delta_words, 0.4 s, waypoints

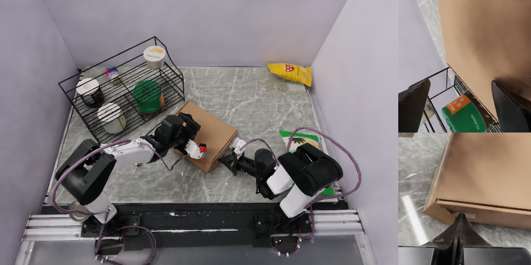R 107 910 420, -85 21 49, 50 -1 87, 0. L -29 856 539, 55 58 61, -34 82 -47, 85. Camera 963, 2 86 51, 100 -2 0

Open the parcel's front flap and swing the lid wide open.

R left 10 down 14 near 15 tipnear 1 ccw 4 tipright 2 L right 0 open 1
